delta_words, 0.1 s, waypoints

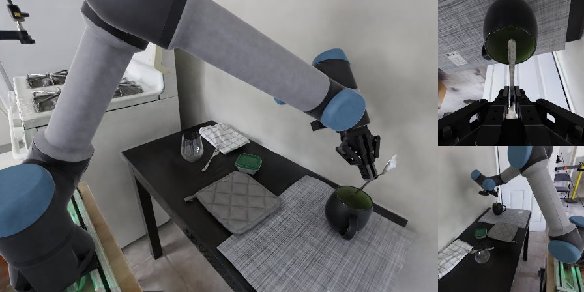R 359 312 398, 28 75 -60, 91 -1 41, 7. Camera 509, 1 53 85, 100 -2 0

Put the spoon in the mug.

R down 65 away 5 tipnear 1 close 7
